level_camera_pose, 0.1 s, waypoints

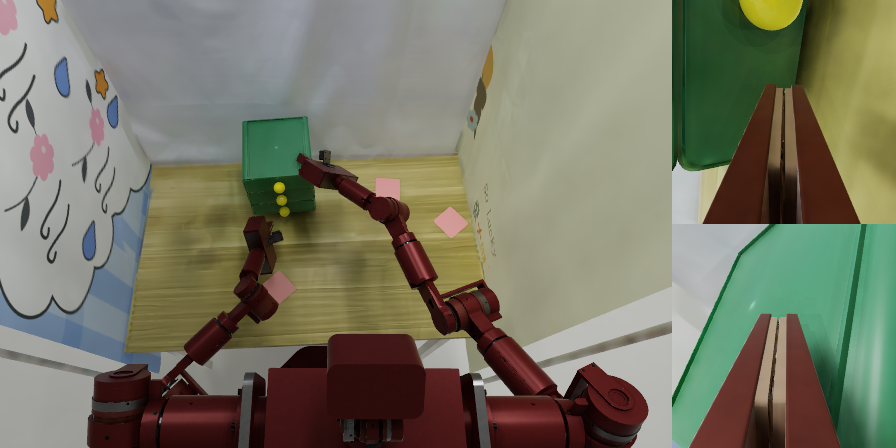R -74 1081 652, -68 31 66, 62 73 30, 0. L -178 1254 533, 8 58 81, 19 79 -58, 0. Camera 1313, 1 92 40, 100 -1 0
R481770413432531566562573530000 L455814383508558581519579442000

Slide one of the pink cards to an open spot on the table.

L455816379516557581530575441000
